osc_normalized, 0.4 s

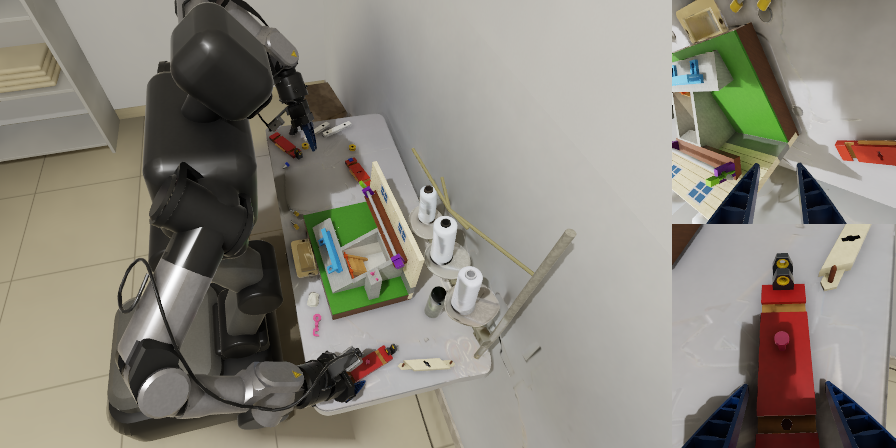R 233 -386 19, 67 22 -70, 31 -95 0, 57. L 268 287 191, 18 -60 -78, 30 79 -54, 26. Camera 115 -677 1085, 14 58 -80, 97 -23 0

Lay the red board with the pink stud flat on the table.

[0.020, 0.010, -0.023, 0.000, 0.000, 0.000, -0.15, 0.000, 0.000, 0.000, 0.000, 0.000, 0.000, 0.49]
